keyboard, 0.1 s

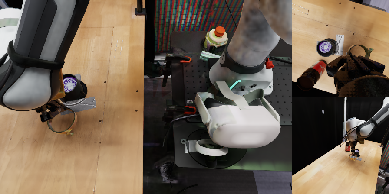R -266 531 235, 16 98 10, 28 5 -96, 4. Camera 621, 0 89 46, 100 0 0

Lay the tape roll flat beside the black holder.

> a2 f7 s1 x4
